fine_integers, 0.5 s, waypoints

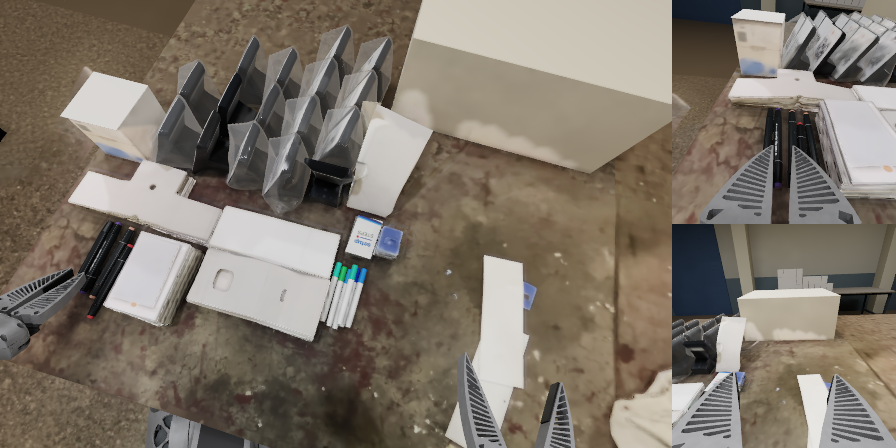R 329 -458 224, 87 -32 -37, -36 -93 -5, 119. L 544 250 61, 68 -33 -65, -37 -92 8, 20. Camera 386 -205 710, 34 -7 -94, -8 -100 5
32889,-45826,22421,24223,-4861,16560,11896,54383,24986,6098,26209,-4624,11787,2026

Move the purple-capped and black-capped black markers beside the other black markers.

32890,-45826,22422,24216,-4872,16568,11896,46748,24575,5110,26250,-4546,11919,400
